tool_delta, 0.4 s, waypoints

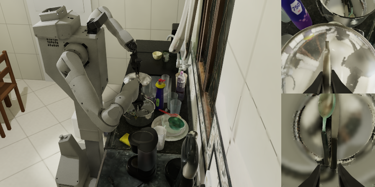R -20 1169 1509, 4 100 1, 90 -4 42, 26. L -24 1051 1822, 20 81 -55, -94 0 -33, 13. Camera 1281, 0 56 83, 100 0 0

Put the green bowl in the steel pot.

R460520457494505504501 L500501500499500500487
